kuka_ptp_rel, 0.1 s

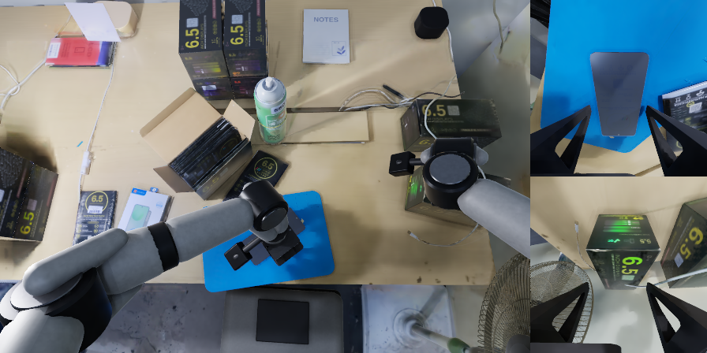R joints -55 41 -74 -86 -35 55 -82, 454 -315 137, -10 -47 -88, 98 -18 -2, 89. L joints -43 21 -75 -84 -112 -65 -20, 344 46 21, 0 0 -100, 77 63 0, 83. Camera 267 35 750, 29 5 -96, 6 -100 -4

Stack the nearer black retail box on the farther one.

R: PTP_REL {A1 0.31, A2 -1.31, A3 -0.50, A4 1.52, A5 -0.95, A6 0.23, A7 -0.29}
L: PTP_REL {A1 0.01, A2 0.16, A3 -0.02, A4 -0.28, A5 0.13, A6 0.09, A7 -0.15}
L: GRIP(82.6)
